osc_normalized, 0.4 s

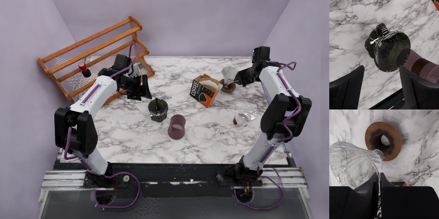R 467 -352 129, 50 -10 -86, -84 -30 -45, 5. L 357 131 147, 32 -51 -80, -18 -86 48, 59. Camera -112 44 852, 49 -1 -87, -1 -100 0

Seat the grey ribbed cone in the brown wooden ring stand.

[0.000, 0.001, -0.054, -0.007, 0.004, -0.006, 1.00, 0.019, 0.032, -0.039, 0.056, 0.000, -0.012, -0.34]
